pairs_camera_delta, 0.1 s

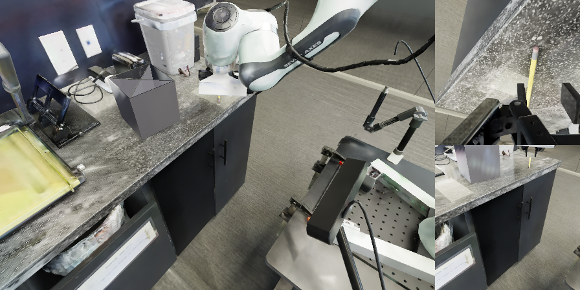R 8 -209 823, 0 18 98, -100 -3 0, 37. Camera 909, 0 -69 -72

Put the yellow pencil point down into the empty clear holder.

position x=+3 y=+6 z=+27 rotation rx=-1.9 ry=+2.1 rz=+1.0 grip=-1
